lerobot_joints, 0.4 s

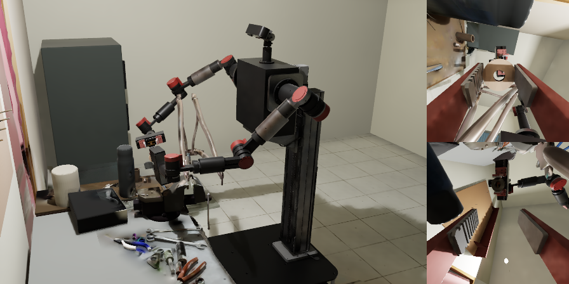R joints -34 65 2 -42 13 -69 -117, 507 -132 216, 20 97 17, -97 16 20, 50. L joints -129 -106 86 -50 -69 80 -8, 530 10 201, 5 -99 -10, 14 -10 99, 36. Camera 864 1674 889, -32 -88 -34, -94 34 0
{"right_j1.pos": -34.2, "right_j2.pos": 65.5, "right_j3.pos": 2.0, "right_j4.pos": -42.0, "right_j5.pos": 13.4, "right_j6.pos": -68.9, "right_j7.pos": -116.8, "right_grip.pos": 71, "left_j1.pos": -128.6, "left_j2.pos": -105.6, "left_j3.pos": 85.9, "left_j4.pos": -49.8, "left_j5.pos": -69.3, "left_j6.pos": 80.3, "left_j7.pos": -7.7, "left_grip.pos": 51}

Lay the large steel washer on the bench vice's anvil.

{"right_j1.pos": -34.2, "right_j2.pos": 64.5, "right_j3.pos": 1.8, "right_j4.pos": -41.5, "right_j5.pos": 13.2, "right_j6.pos": -70.9, "right_j7.pos": -116.1, "right_grip.pos": 70, "left_j1.pos": -137.5, "left_j2.pos": -102.4, "left_j3.pos": 98.0, "left_j4.pos": -48.0, "left_j5.pos": -55.4, "left_j6.pos": 80.7, "left_j7.pos": -10.9, "left_grip.pos": 0}
